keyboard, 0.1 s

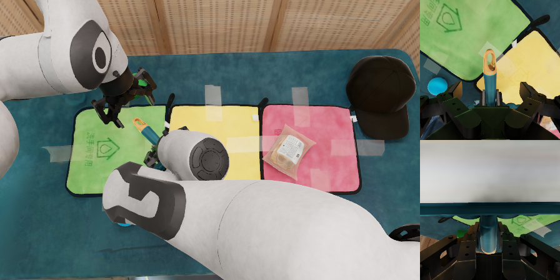R -132 703 277, -39 82 41, -72 0 -70, 23. L -186 637 335, 15 98 -16, 75 -1 67, 85. Camera 841, -1 92 38, 100 1 0

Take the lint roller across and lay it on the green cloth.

R> a22 f4 w5 q7 x23 L> a26 s4 i1 j1
